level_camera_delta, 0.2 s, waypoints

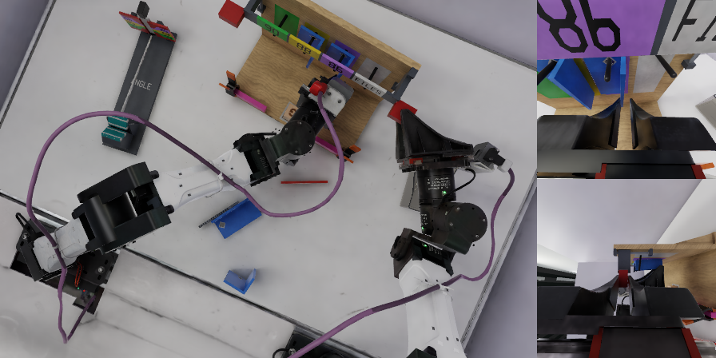R 231 652 123, -8 0 100, -1 100 0, 17. L 134 766 215, 58 10 80, 81 -2 -59, 19. Camera 865, 0 100 3, 100 0 0

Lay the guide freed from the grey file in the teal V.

R500500500500500500501 L492496486500500500501
